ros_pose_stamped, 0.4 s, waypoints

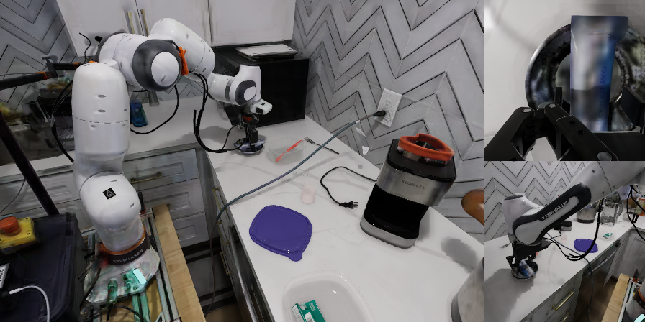R 555 262 35, 0 0 -100, 21 98 0, 62. Camera 120 -563 592, 35 74 -57, 90 -44 -2
pose: {position: {x: 0.5555, y: 0.2620, z: 0.0346}, orientation: {x: -0.106, y: -0.994, z: 0.001, w: 0.000}}
gripper: {position: 0.0625}

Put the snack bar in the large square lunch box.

pose: {position: {x: 0.5553, y: 0.2627, z: 0.0329}, orientation: {x: -0.107, y: -0.994, z: 0.001, w: 0.002}}
gripper: {position: 0.0582}
